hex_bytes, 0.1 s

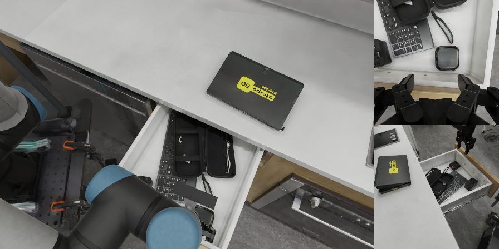R -1 653 56, 6 99 16, 93 0 -38, 71. Camera 653, 0 89 45, 100 0 0

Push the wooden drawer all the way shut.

7C77D17F68017E780A47E
